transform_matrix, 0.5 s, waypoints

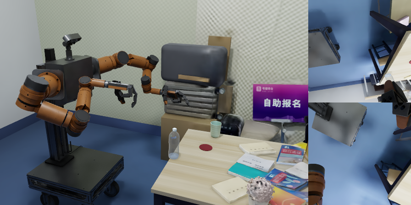R 542 -92 318, 0 0 -100, -96 28 0, 60, tips -95 -71 151, -109 -132 154, -87 -153 152, -37 -91 43, -19 -109 34. L 714 371 174, 8 -81 -58, 84 37 -41, 137, tips -93 51 165, -169 197 130, -146 221 126, -37 90 43, -19 109 35. Base. Head 0 49. Camera 1335 -1612 947, -34 87 -34, 93 37 0
right matrix: -0.285 -0.959 -0.001 0.542 -0.959 0.285 0.002 -0.092 -0.002 0.002 -1.000 0.318; gripper: 0.060; thumb: -0.095 -0.071 0.151; index: -0.109 -0.132 0.154; middle: -0.087 -0.153 0.152; ring: -0.037 -0.091 0.043; little: -0.019 -0.109 0.034
left matrix: -0.544 0.835 0.081 0.714 0.448 0.370 -0.814 0.371 -0.709 -0.407 -0.576 0.174; gripper: 0.137; thumb: -0.093 0.051 0.165; index: -0.169 0.197 0.130; middle: -0.146 0.221 0.126; ring: -0.037 0.090 0.043; little: -0.019 0.109 0.035
base: 0.000 0.000 0.000
head: 0.000 0.851

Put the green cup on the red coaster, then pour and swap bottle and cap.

right matrix: -0.285 -0.959 -0.001 0.542 -0.959 0.285 0.002 -0.092 -0.001 0.001 -1.000 0.318; thumb: -0.095 -0.071 0.152; index: -0.108 -0.131 0.154; middle: -0.086 -0.152 0.152; ring: -0.038 -0.091 0.042
left matrix: -0.545 0.835 0.080 0.714 0.448 0.370 -0.814 0.371 -0.709 -0.408 -0.575 0.174; gripper: 0.136; thumb: -0.094 0.051 0.165; index: -0.170 0.197 0.130; middle: -0.147 0.221 0.125; little: -0.019 0.109 0.034
base: 0.024 -0.004 0.000
head: 0.000 0.849
